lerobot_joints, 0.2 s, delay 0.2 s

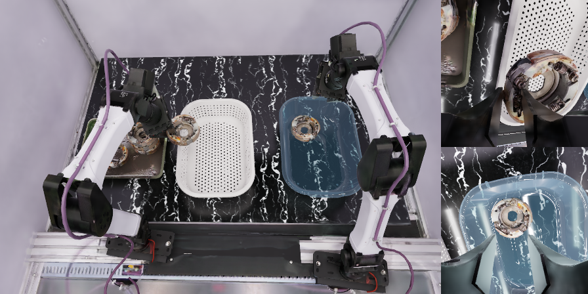R joints 12 117 111 -54 3 17, 473 -201 181, 52 6 -85, -6 -99 -11, 41. L joints -5 79 70 -56 6 -31, 293 248 186, 42 -14 -90, 36 -88 31, 26. Camera -161 -2 973, 47 10 -88, 13 -99 -4
{"right_j1.pos": 11.9, "right_j2.pos": 116.6, "right_j3.pos": 111.1, "right_j4.pos": -53.5, "right_j5.pos": 2.7, "right_j6.pos": 16.7, "right_grip.pos": 48, "left_j1.pos": -4.5, "left_j2.pos": 78.8, "left_j3.pos": 70.5, "left_j4.pos": -56.1, "left_j5.pos": 6.1, "left_j6.pos": -30.8, "left_grip.pos": 30}

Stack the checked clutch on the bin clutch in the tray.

{"right_j1.pos": 11.5, "right_j2.pos": 119.5, "right_j3.pos": 106.2, "right_j4.pos": -51.5, "right_j5.pos": 4.4, "right_j6.pos": 14.3, "right_grip.pos": 48, "left_j1.pos": 6.9, "left_j2.pos": 75.3, "left_j3.pos": 69.2, "left_j4.pos": -58.6, "left_j5.pos": 12.7, "left_j6.pos": -21.3, "left_grip.pos": 0}
